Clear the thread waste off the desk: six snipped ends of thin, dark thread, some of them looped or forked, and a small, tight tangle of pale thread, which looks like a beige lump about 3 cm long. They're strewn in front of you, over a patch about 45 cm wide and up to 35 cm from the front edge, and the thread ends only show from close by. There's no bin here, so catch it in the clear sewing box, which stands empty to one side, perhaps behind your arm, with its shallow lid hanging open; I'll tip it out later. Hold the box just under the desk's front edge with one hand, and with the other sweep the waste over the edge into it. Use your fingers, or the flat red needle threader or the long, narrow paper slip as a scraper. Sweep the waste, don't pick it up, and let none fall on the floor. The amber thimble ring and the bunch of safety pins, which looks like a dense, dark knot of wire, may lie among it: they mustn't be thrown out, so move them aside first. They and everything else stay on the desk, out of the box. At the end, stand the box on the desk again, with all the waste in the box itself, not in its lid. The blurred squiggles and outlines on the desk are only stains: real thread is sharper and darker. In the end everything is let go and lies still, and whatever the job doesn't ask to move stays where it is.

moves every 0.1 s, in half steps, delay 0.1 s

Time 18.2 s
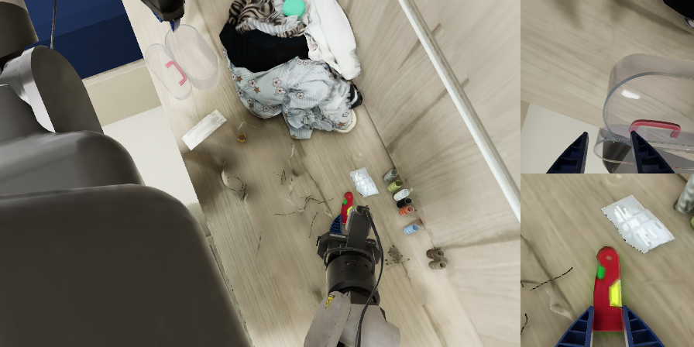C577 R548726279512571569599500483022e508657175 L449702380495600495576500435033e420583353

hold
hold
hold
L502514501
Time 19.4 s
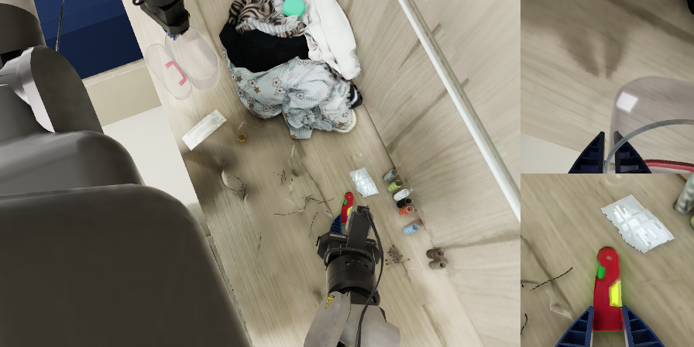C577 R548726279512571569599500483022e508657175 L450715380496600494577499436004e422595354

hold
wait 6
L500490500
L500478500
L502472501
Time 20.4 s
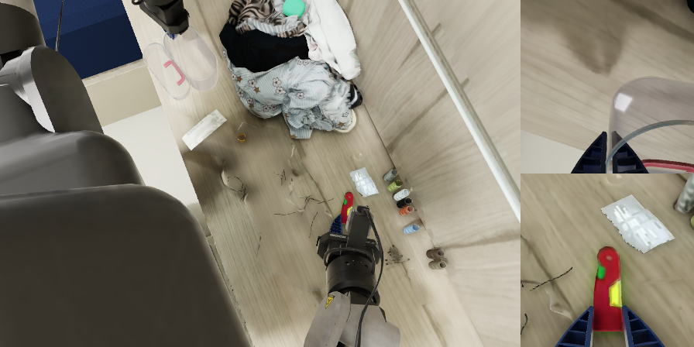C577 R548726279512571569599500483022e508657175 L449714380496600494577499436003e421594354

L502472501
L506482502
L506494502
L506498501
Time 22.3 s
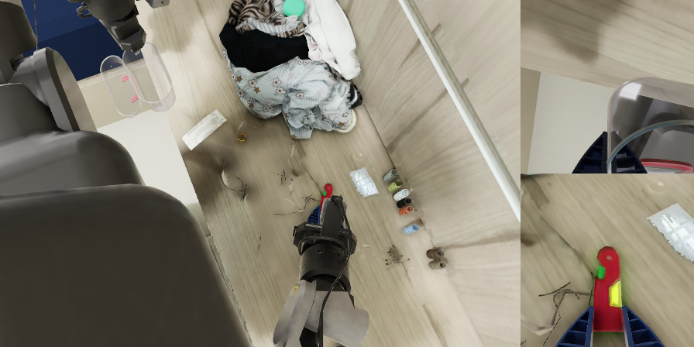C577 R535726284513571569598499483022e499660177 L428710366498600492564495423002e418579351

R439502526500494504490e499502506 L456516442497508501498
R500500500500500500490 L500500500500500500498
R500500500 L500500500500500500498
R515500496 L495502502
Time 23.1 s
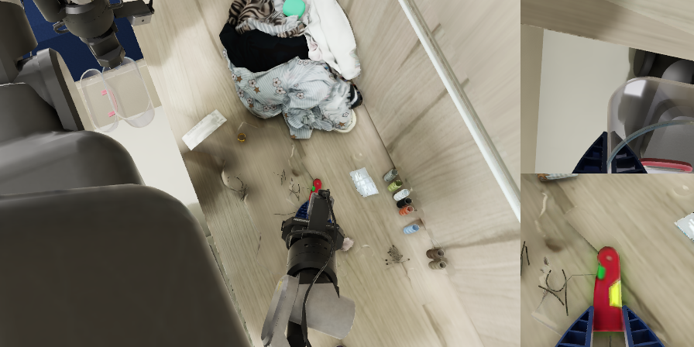C577 R530726287512571569598500483022e498660178 L420712360497600492561495421002e417577350

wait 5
R489500506500498500490 L504506491
R478500510500496500490 L508512482
R460500517500492500490 L517524461
R473500512500494500490 L514520467
R468500514499492502490e516498503 L518524458
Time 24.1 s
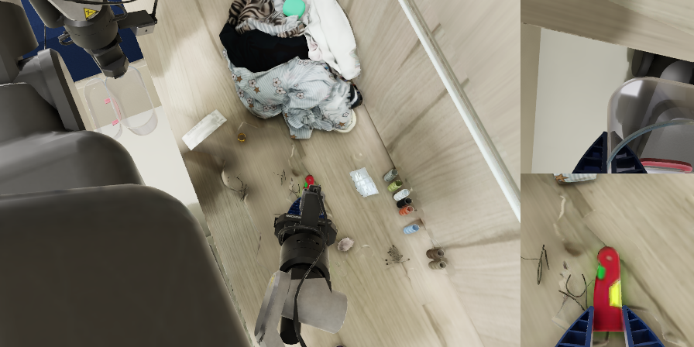C577 R525726289510571569599500486022e497660179 L421715355496600492561496421002e417580351

R480500511500494500490e522496501 L512518472
R470500513499490497490 L520528450
R483500508 L517526461
R470500513500492500490 L531540433
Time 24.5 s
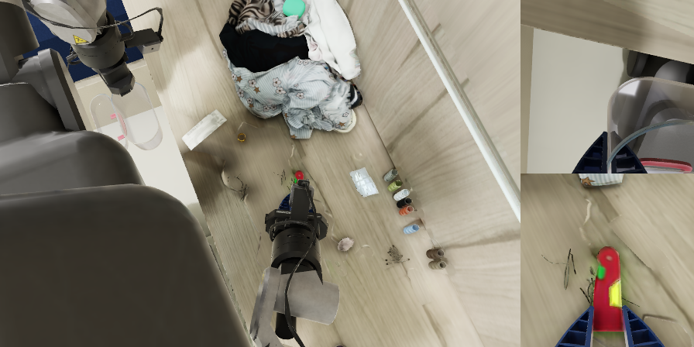C577 R520726291506572570600500490022e499660180 L425721345497600491561495421002e415587351

R458500517500488500490 L538554418498502499498
R445502517500482500490 L544560397496504498498
R443502510500466500490e561486505 L542560403
R444502504500452500490e596474509 L540560402
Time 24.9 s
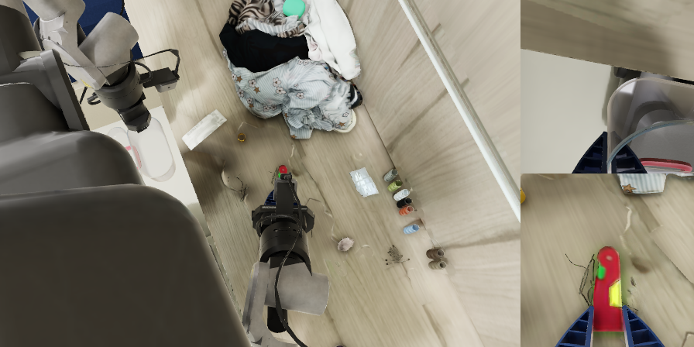C577 R513726294502571570600500497022e500660182 L431731330496600492560496420002e412599351

R500500500500500500490 L500500500500500500498
R500500500500500500490 L500500500
R520502498501510503490 L501512503506502502498
R515498500 L512510472
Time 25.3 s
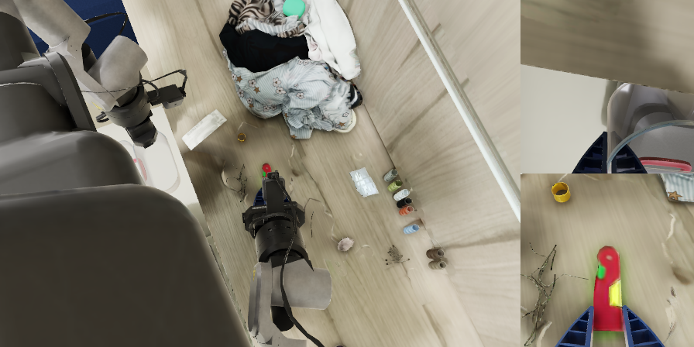C577 R506726295490570570599505510022e506659182 L434736322496600491560495420003e407608347

R513498501e497500501 L500500504
R506498501
hold
hold
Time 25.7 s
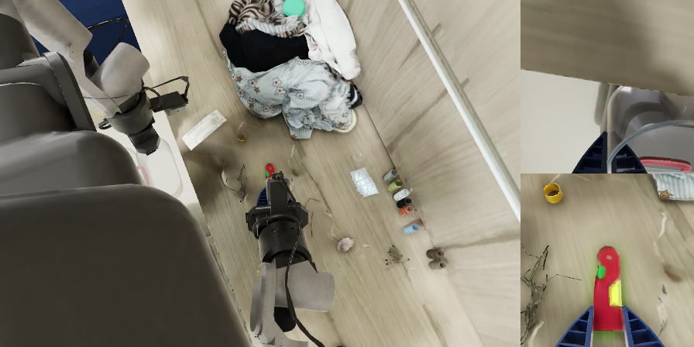C577 R507726295490570571599504510022e506659182 L434736322496600491560495420003e407611347

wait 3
R491498507499486497490 L504506491
R481498514498472495490 L509512480
R478500515498460490490 L520528454
R473502512498452490490 L529542434e469586445
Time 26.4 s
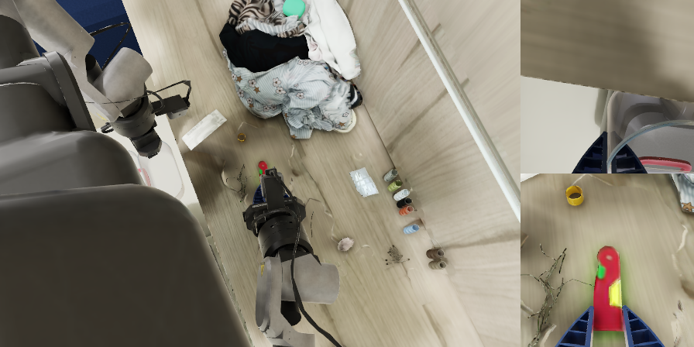C577 R503725297481571568597503524022e510657185 L435738320496600492559496420003e406614345

R472504503499466493490 L536540433496496498498e470588439
R474504495498484495490 L534532443498494499498
R464502487498490499490 L544516463
R462498488500490500490e507498494 L558504466e506554461
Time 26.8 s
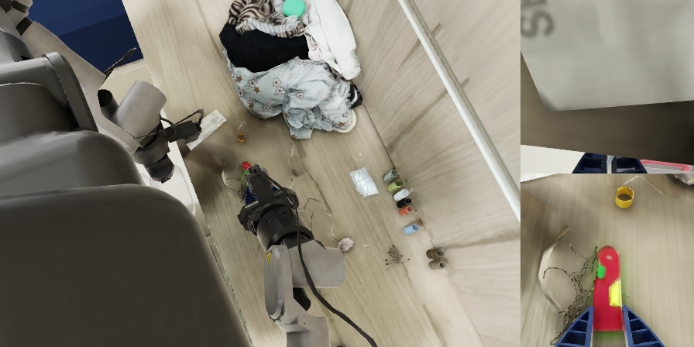C577 R497726297471572562590499543022e517654190 L442745308496600491560496420003e403629335

R461502483500490500490e505498493 L553498479e498546460
R464502482500490500490 L538498482
R470502485500492500490 L518500493
R473502486500494500490 L508500497e486514472
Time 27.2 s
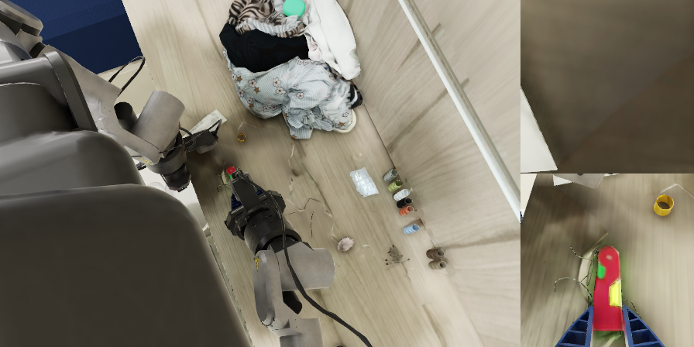C577 R489725294466572561587499549022e517654189 L450745304496600491560495420003e403637329

R486502492 Le483510473
R495502496
hold
hold
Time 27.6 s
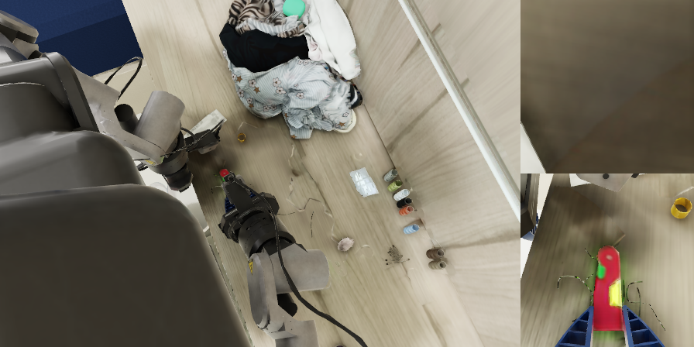C577 R487726293465572560586500551022e517655188 L451745304496600491560495420003e402639327

hold
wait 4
R506496501
R513490501
R517484505
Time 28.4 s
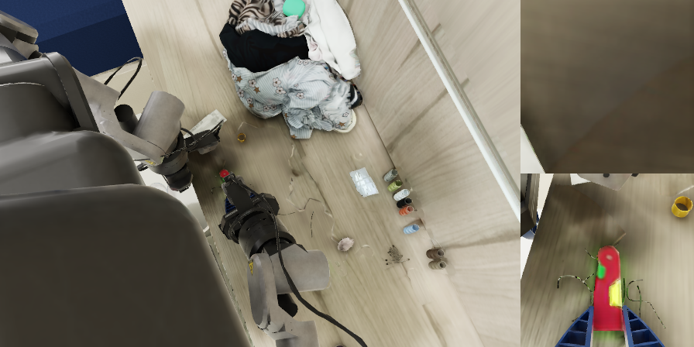C577 R487725293465572560586500551022e517655188 L451745304496600491560495420002e402639326

R518478510500504500490
R539484517502512501490
R560492522504516500490
R566498520502516501490
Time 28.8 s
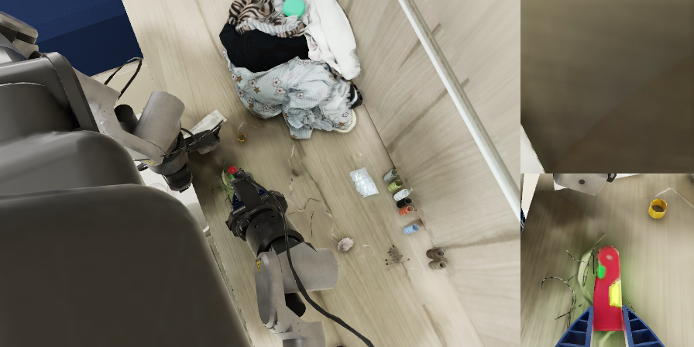C577 R493723295468572562588499547022e519654188 L451745304496600491560495420002e402639326

R561498520502516501490
R541506516502512501490
R518514510
R503510508
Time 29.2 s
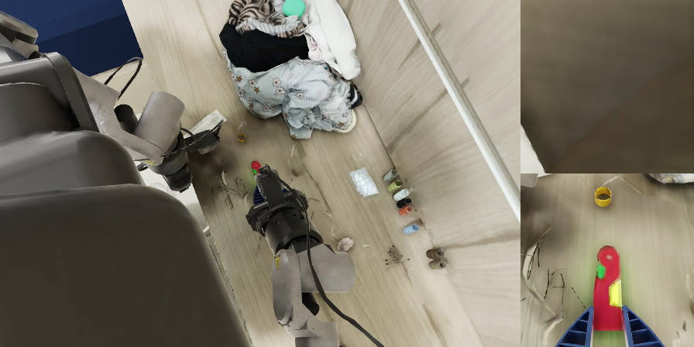C577 R503724297473572565592499539022e520653188 L451745304496600491560495420002e402639326

R499504506
R499500506
R498500506
R498498506
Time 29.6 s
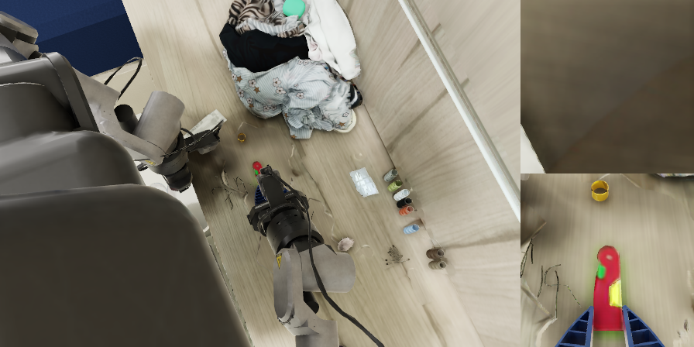C577 R503726297473572565592499539022e520653189 L451745304496600491560495420002e402639326

R498498504
R498498504
R498498504
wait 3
R499500502500500500514
R499500502500500500506
hold
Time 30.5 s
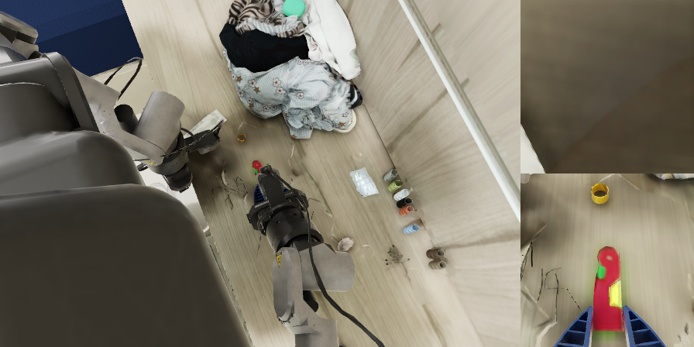C577 R503726298473571565592500539027e519653189 L451745304496600491560495420002e402639326

hold
hold
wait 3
R500498500501500503500
R500498500501500503472
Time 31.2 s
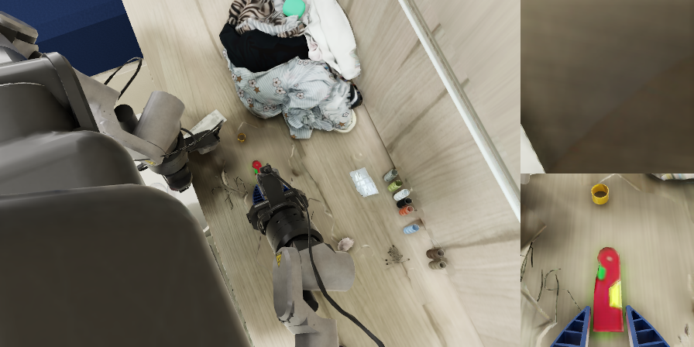C577 R503726298473571565592500539028e519653189 L451745304496600491560495420002e402639326

R503500497500500500472
R503502497500500500478
R503502499500500500478
R503500499500500500478
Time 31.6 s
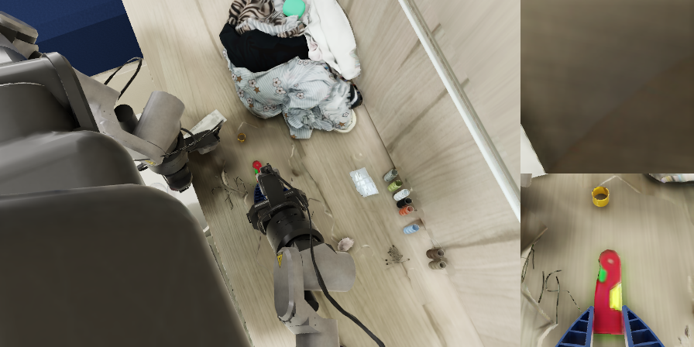C577 R503726298472571565592500539022e520653189 L451745304496600491560495420002e402639326

hold
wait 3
R489502495 L503500493498500499498
R480502491500502500490 L506500487
R466502488499504502490 L504500491e488512473
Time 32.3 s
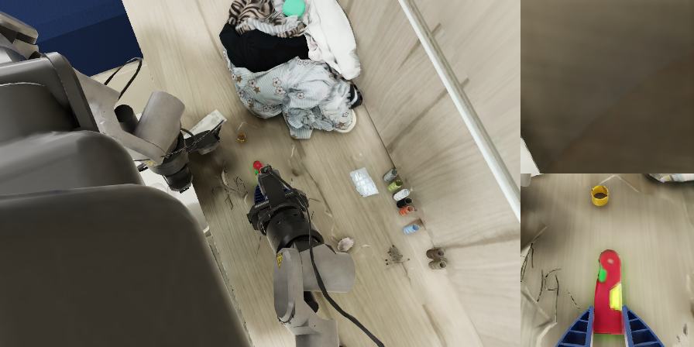C577 R503726297474571566593499538022e518654188 L451745303496599490560495420002e402640325

R456502485497506501490 L502500496e485512469
R453502488499498502490
R445502491498490504490
R450502494499488502490
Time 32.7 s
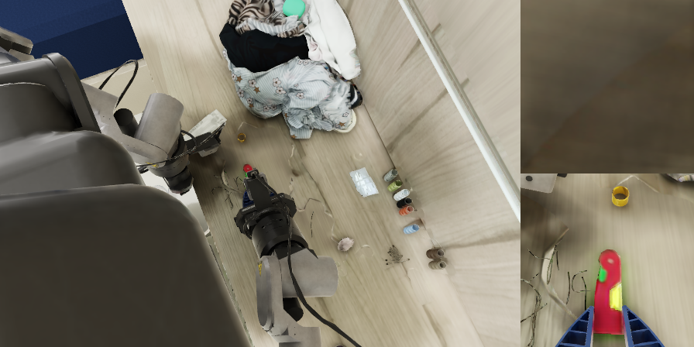C577 R496726296474571565592499538022e515655186 L452745302497599490560494420002e400641322

R449502493499486502490 Le492504483
R450502489499486502490 Le491506481
R451502488499484502490
R456502485499486502490e511496505
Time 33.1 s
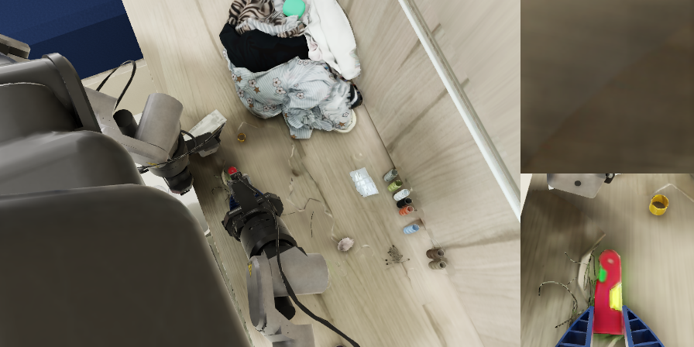C577 R488726294468571563589499546022e515656187 L452745302497599490560494420002e399642320

R466502488497488501490
R480502491497492501490
R489502495
R493502497
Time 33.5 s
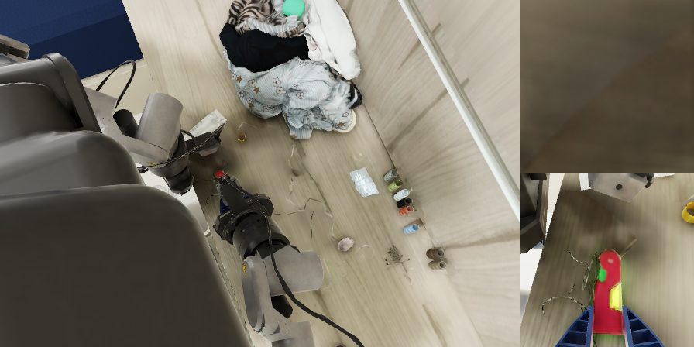C577 R484726293464571561586500551022e517655188 L452745302497599490560494420002e399642320

R494502498
R494502498
R494502498
R494502498
R494502498
R494502498
R496502498
R496502498
R496502498
R496502498
R496502498
R487502494
R479502489
R466502483
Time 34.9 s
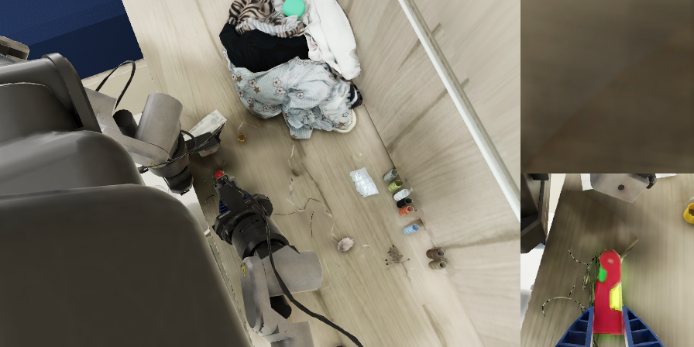C577 R482726292464571561586499552022e516655187 L452745302497599490560494420002e399642320

R465502480499498502490
R463502480499496502490
R467502481
R465502480499498502490
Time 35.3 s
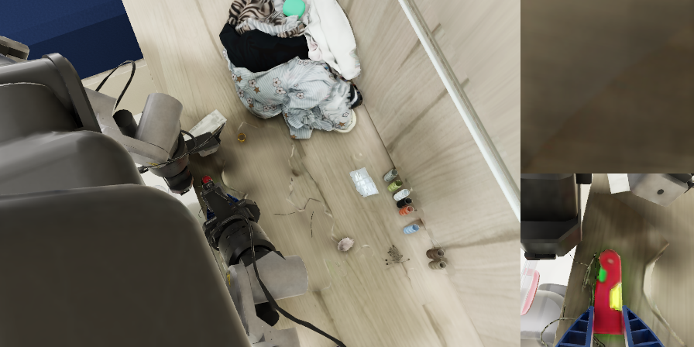C577 R476726290463571560585499553022e513656185 L452745302497599490560494420002e399642320

R466502479499496502490
R466502479
R467502479
R469502482498498499490
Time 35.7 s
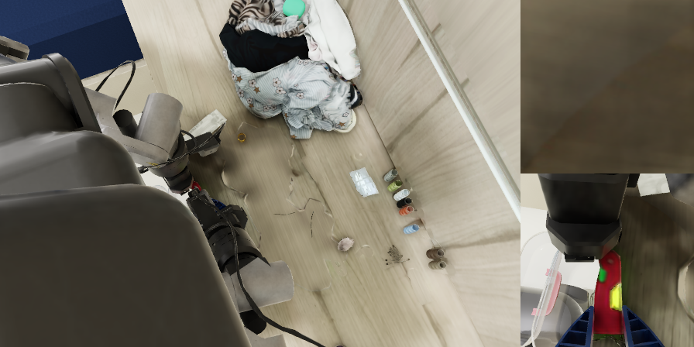C577 R468725286461571559584500555022e510657182 L452745302497599490560494420002e399642320

R474502484
R485492489
R494482493
R529482497502510501490
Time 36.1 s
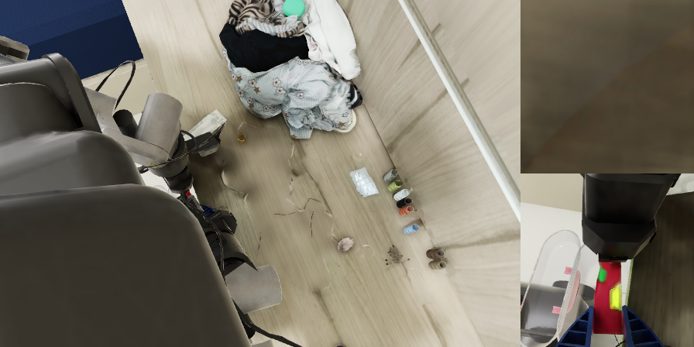C577 R465725283461572557583500556022e508658179 L452745302497599490560494420002e399642320

R556486496502520501490
R591494485500532500490
R614492479502540501490
R628494475503544499490
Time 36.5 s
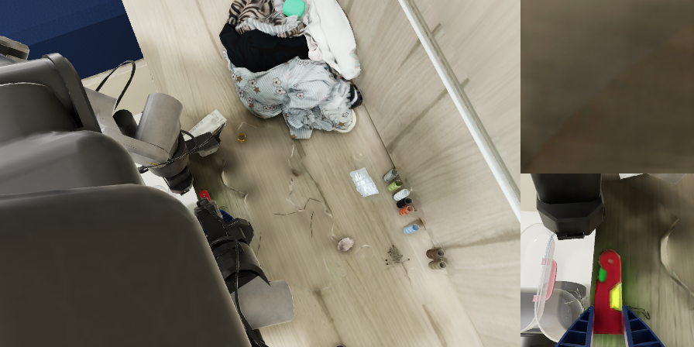C577 R478723280470572563591501542022e507657173 L452745302497599490560494420002e399642320

R631494474501544498490
R632494472501546498490
R634494473503546499490
R630494471502546501490
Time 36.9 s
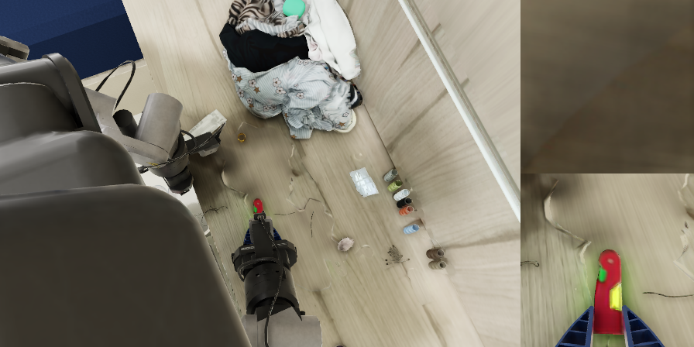C577 R504723274492572569599501511022e505654162 L452745302497599490560494420002e399642320

R635494471501546498490
R616494474501538498490
R598494479501532498490
R563502490501522498490
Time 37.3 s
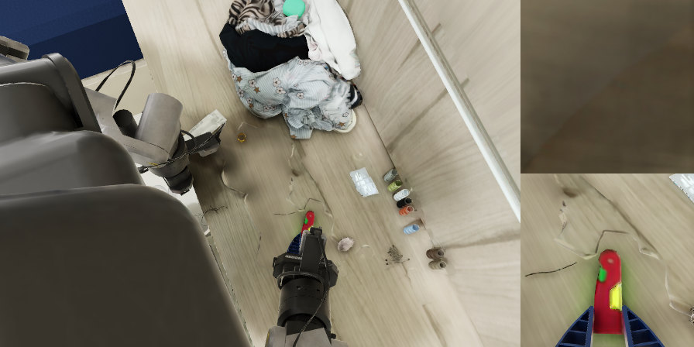C577 R528723268512572568598500482022e502654159 L452745302497599490560494420002e399642320

R534512497503512499490
R513512501
R508506501
R505502504
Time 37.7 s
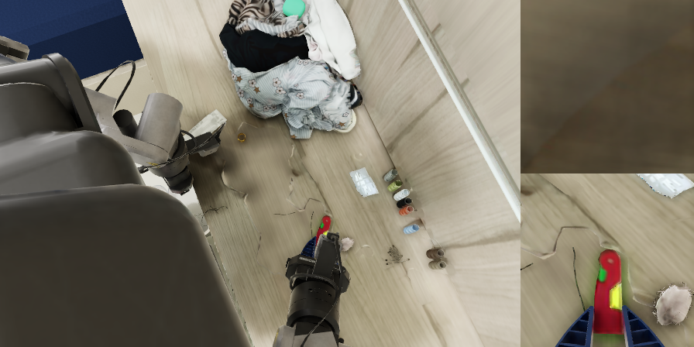C577 R534726267518572567597500474022e500654160 L452745302497599490560494420002e399642320

R506502502
R506502502
R504502502
hold
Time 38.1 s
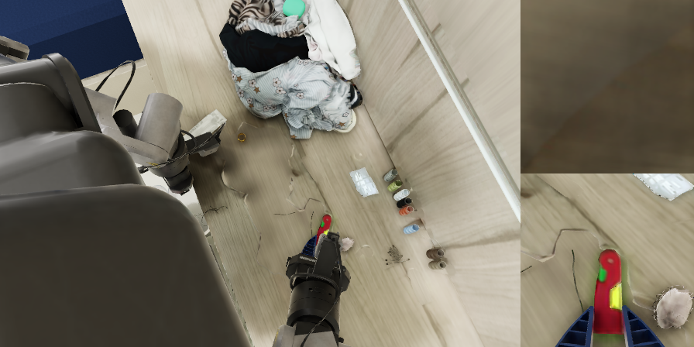C577 R534726267518571568597500474022e500655160 L452745302497599490560494420002e399642320

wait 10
R494502504 L502500494
R483502508 L505500489
R467502512 L505500489
R455502513 L504500495
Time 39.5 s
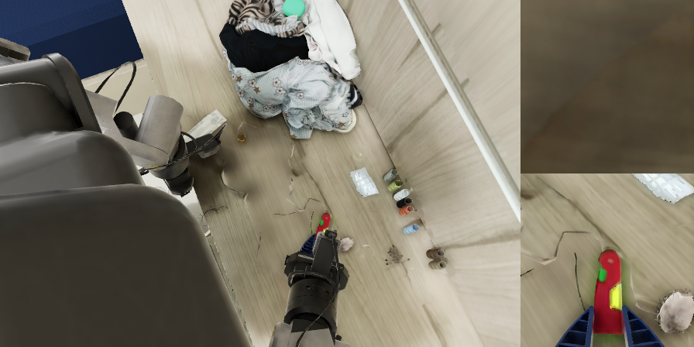C577 R533726268519571568597499474022e498655161 L452745301496599490560495420002e399643319

R452502514
R453502512
R452502514e446510518 Le494502489
R454502515e443510521 Le492502488
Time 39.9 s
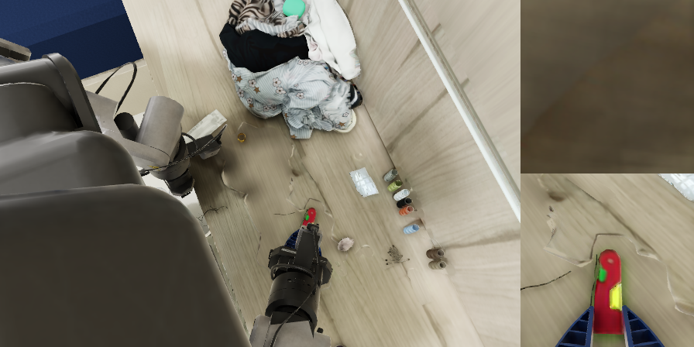C577 R524726271519571568597499475022e491657163 L452745301496599490560494420002e399643319

R458502517498496504490
R460502517499490502490
R459502519499488502490
R461502520499490502490e485504515
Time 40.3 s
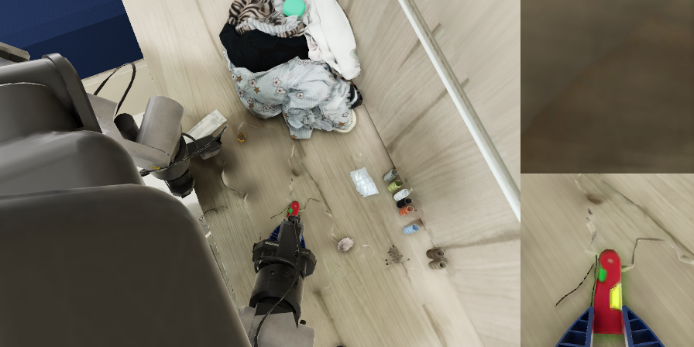C577 R516726275515571568598499479022e485658166 L452745300497599490560494420002e399643318

R500500500500500500490
R500500500500500500490
R517500492
R512500497
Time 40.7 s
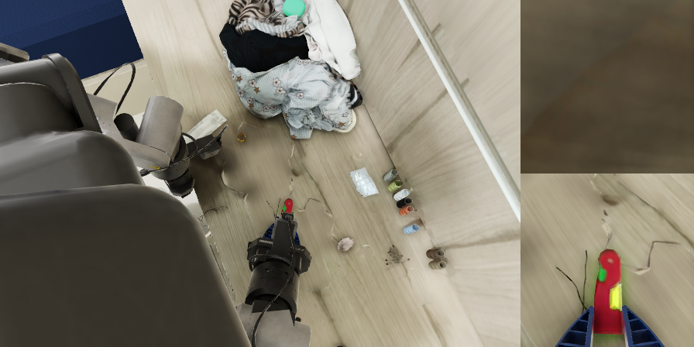C577 R514726276513571569598499481022e484659167 L452745301497599490560494420002e399643317

R511500496
R510500498
R510500498
R510500498
R510500498
R508500497
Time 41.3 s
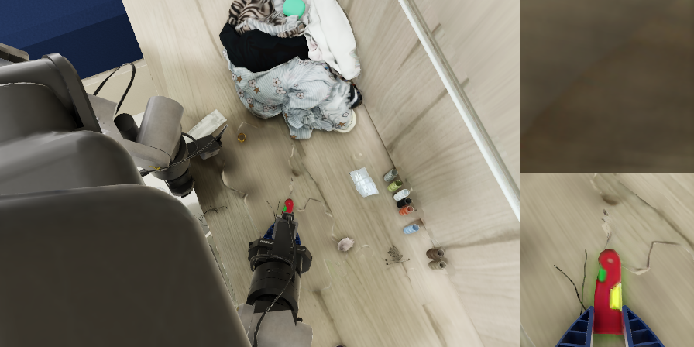C577 R514726275513571569598499482022e485658166 L452745301497599490560494420002e399643317

R505500498
hold
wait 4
R492500503
R483500508501498503490
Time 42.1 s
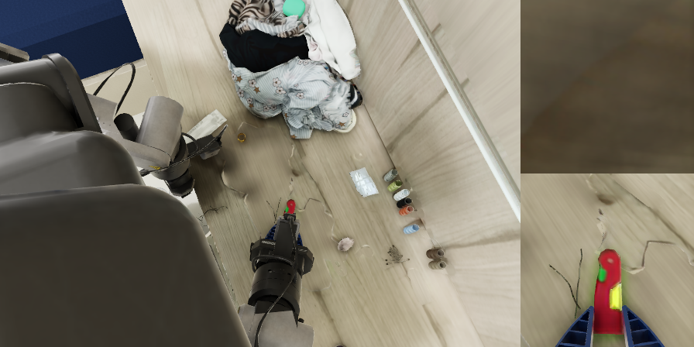C577 R515726275514571569598498482022e485658166 L452745301497599490560494420002e399643317

R473500512500494504490
R464500517500490504490
R462500518501488503490
R462500518501486503490
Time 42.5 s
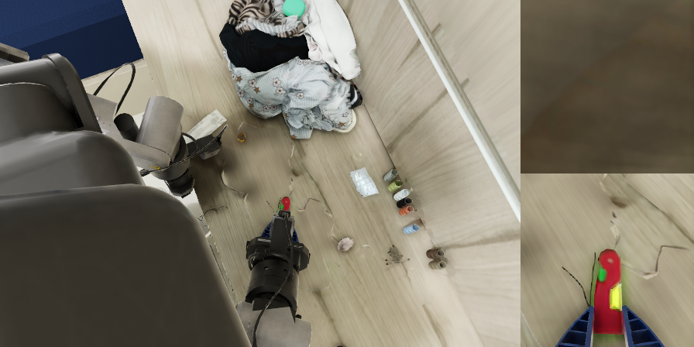C577 R512726277511572569599499486022e486659167 L452745301497599490560494420002e399643317

R462500516500486504490
R465500515501488503490e500504511
R465500515501488503490e495504511
R462500516500488504490
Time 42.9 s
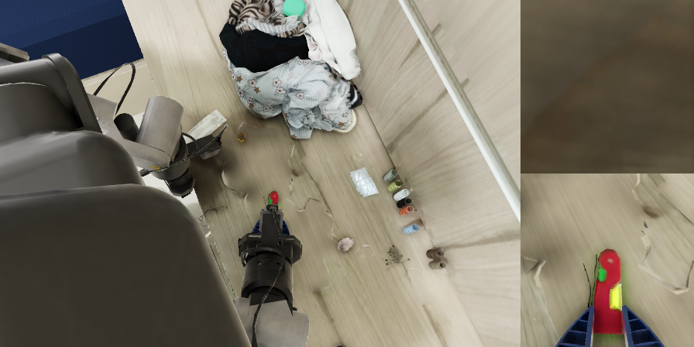C577 R507726280504571570600499495022e488659169 L452745301497599490560494420002e399643317

R463500515499488502490
R461500514501486503490
R460500513501482503490
R465500511499478502490
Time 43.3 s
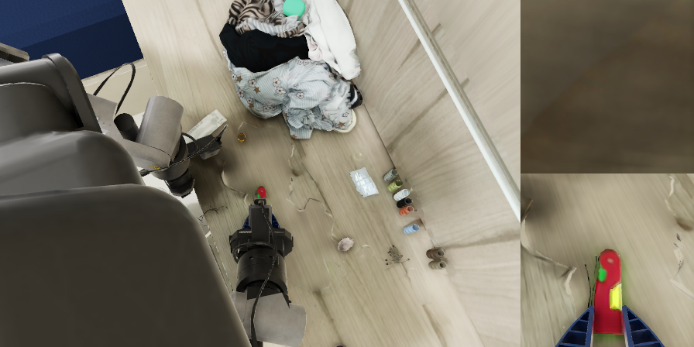C577 R501726282497571570600499504022e490659170 L452745301497599490560494420002e399643317

R464500508499476502490
R466500507500476500490
R465500506499476502490
R463500506499476502490
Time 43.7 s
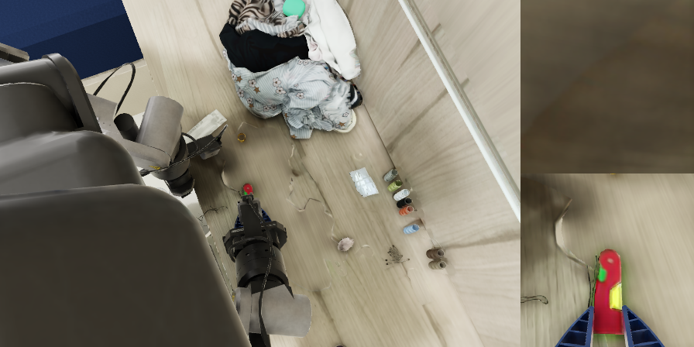C577 R494726284484571568597500523022e498659173 L452745301497599490560494420002e399643317

R467500505500478500490
R469500506500480500490e539494517
R481500503499488502490e526496511
R491500501
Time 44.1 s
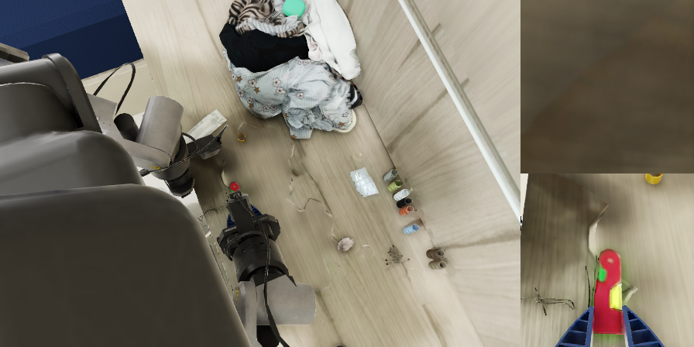C577 R490726285476572566594499534022e504658175 L452745301497599490560494420002e399643317

R494500499
R494500499
R493500501
R494500499
R494500499
R496500500
R496500500
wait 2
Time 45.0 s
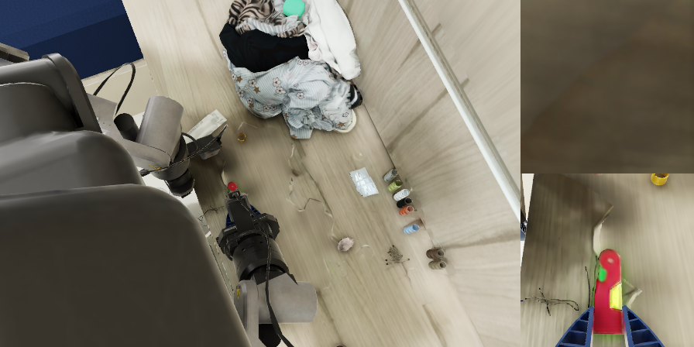C577 R489726285475572565593500536022e505658175 L452745301497599490560494420002e399643317

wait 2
R491500496500498500490
R483500493500496500490
R476500490500494500490
R477500488501494498490
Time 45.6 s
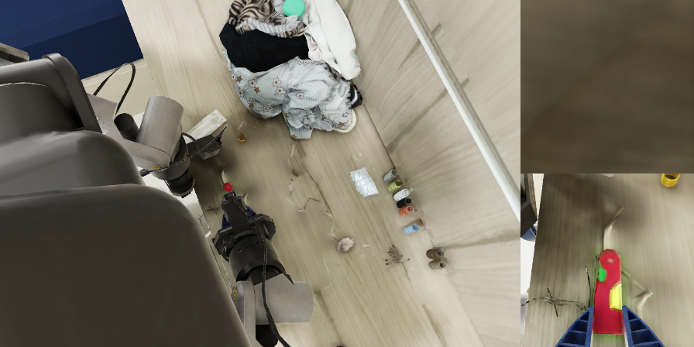C577 R486726285474571565593501537022e504658175 L452745301497599490560494420002e399643317

R475500487501494498490
R475500487500492500490
R477500488500492500490
R477502488501494498490
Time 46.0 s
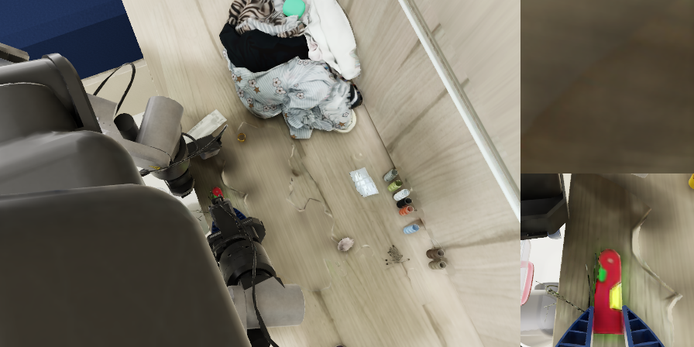C577 R480726282470571564591501542022e503658174 L452745301497599490560494420002e399643317

R475502487501494498490
R473500486500494500490
R475502487500494500490
R475502487500492500490
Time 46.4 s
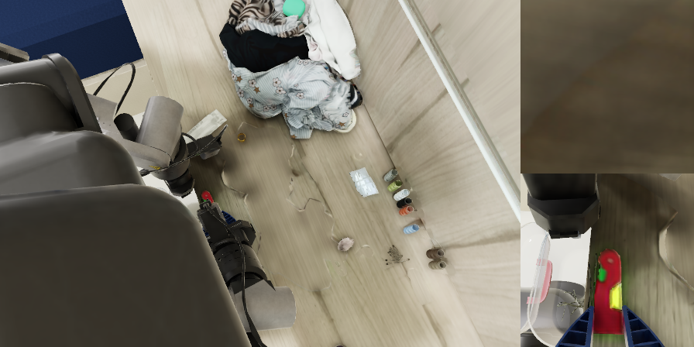C577 R474726280468571562589500546022e502658172 L452745301497599490560494420002e399643317

R476502485498492499490
R476502485498494499490
R477502488501494498490
R477502488500494500490
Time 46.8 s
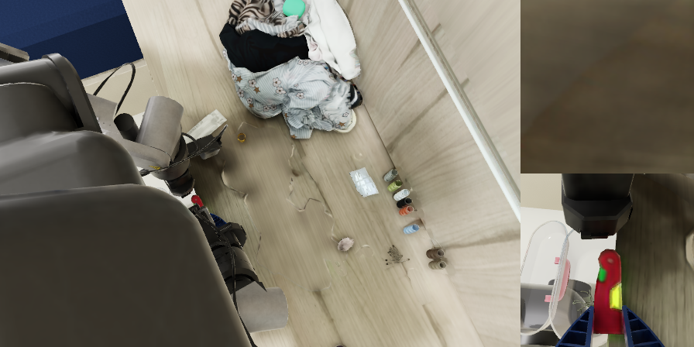C577 R469726278465571561587500550022e501658172 L452745301497599490560494420002e399643317

R489488491
R501476494
R529470499503506497490
R550478495503514497490
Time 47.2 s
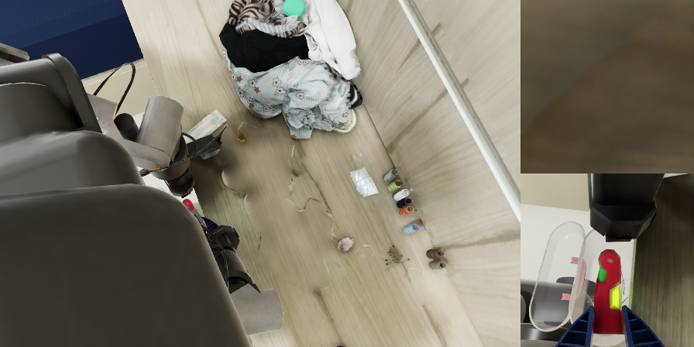C577 R467723276464572560586501551022e501658170 L452745301497599490560494420002e399643317

R585488484501524498490
R612492479501530498490
R631494474501536498490
R635492471501538498490
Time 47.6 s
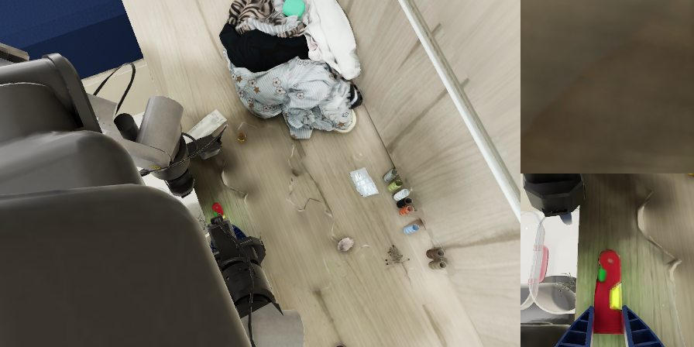C577 R485721272475572565594501535022e502655163 L452745301497599490560494420002e399643317

R637492470501538498490
R636490472503536499490
R639490471502536496490
R641494467500538496490e499490482
